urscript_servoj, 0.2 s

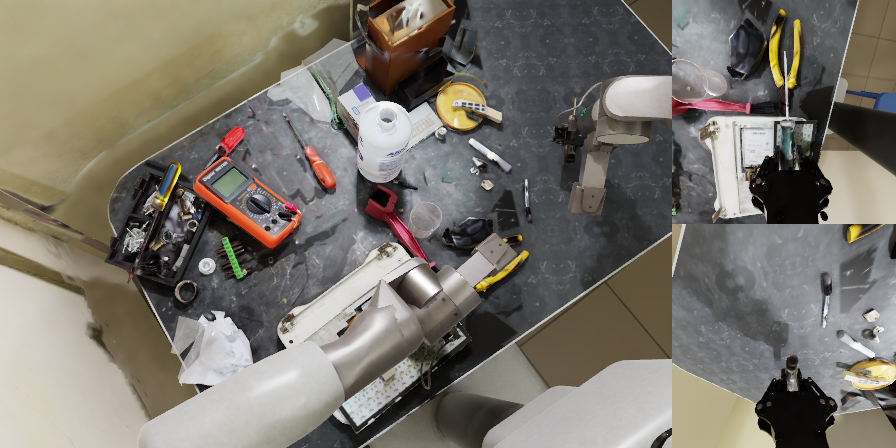R joints 121 60 -148 -108 -14 -2 62, 381 -378 69, 13 -26 -96, 68 73 -10, 16. L joints -96 27 112 -118 -108 62 15, 247 25 77, -9 -13 -99, -98 -16 11, 30. Camera 261 194 985, 23 -13 -97, -53 -85 -1
servoj([2.1033, 1.0545, -2.5889, -1.8848, -0.2360, -0.0323, 1.0796]) # right
rq_move(196) # right
servoj([-1.6668, 0.4632, 1.9488, -2.0658, -1.8774, 1.0907, 0.2603]) # left
rq_move(147) # left

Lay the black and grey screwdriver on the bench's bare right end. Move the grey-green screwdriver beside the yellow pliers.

servoj([2.0750, 1.1711, -2.5248, -1.8054, -0.3980, -0.2714, 1.0560]) # right
rq_move(255) # right
servoj([-1.6795, 0.3483, 1.9494, -2.0288, -1.9617, 1.0723, 0.3257]) # left
rq_move(214) # left
